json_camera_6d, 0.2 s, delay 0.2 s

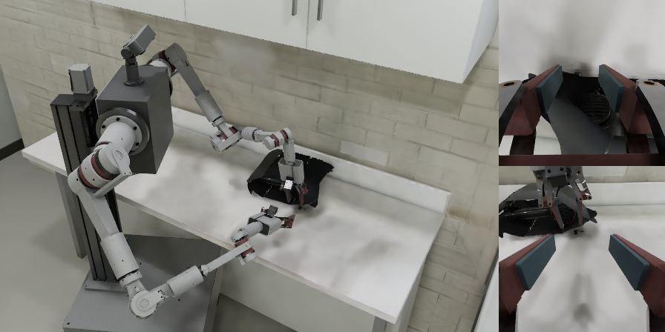R 126 172 1836, 51 -14 85, 84 32 -45, 63. L 178 132 1973, 15 77 63, -89 -17 42, 44. Camera 1290, 0 -83 -56
{"right": {"position": [0.126, 0.172, 1.836], "rotation": [0.204, -0.937, -0.282, 0.836, 0.317, -0.449], "gripper": 0.063}, "left": {"position": [0.178, 0.132, 1.973], "rotation": [-0.422, 0.622, -0.659, -0.894, -0.165, 0.416], "gripper": 0.044}}

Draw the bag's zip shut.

{"right": {"position": [0.126, 0.172, 1.836], "rotation": [0.204, -0.937, -0.282, 0.835, 0.317, -0.449], "gripper": 0.064}, "left": {"position": [0.184, 0.134, 1.976], "rotation": [-0.430, 0.618, -0.658, -0.895, -0.196, 0.400], "gripper": 0.045}}
